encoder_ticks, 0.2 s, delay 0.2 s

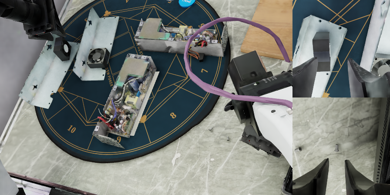R joints 24 88 51 -44 11 46, 240 -203 38, 24 -10 -97, -38 -92 0, 21. L joints 9 126 112 -48 3 -3, 508 378 96, 48 3 -88, 18 -98 7, 42. Camera 5 -206 701, 42 36 -83, 19 -93 -31
2321,3044,2630,1549,2168,2569,21,2153,3479,3323,1503,2077,2016,42

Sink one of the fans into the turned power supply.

2323,3044,2630,1546,2165,2566,20,2152,3481,3326,1505,2026,2019,43
